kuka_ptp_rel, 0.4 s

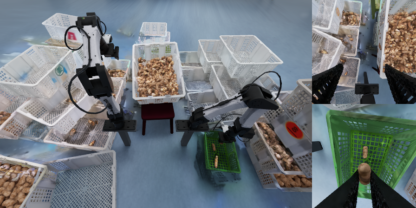R joints -99 131 44 -7 -3 -98, -36 -475 146, 4 7 -100, -3 -100 -7, 23. L joints 13 78 100 -85 7 10, 276 275 619, 47 -2 -88, 1 -100 2, 94. Camera -404 7 1039, 62 -1 -78, 0 -100 1

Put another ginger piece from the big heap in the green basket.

R: PTP_REL {A1 -3.65, A2 10.21, A3 4.21, A4 7.76, A5 0.44, A6 -4.69}
R: GRIP(17.8)
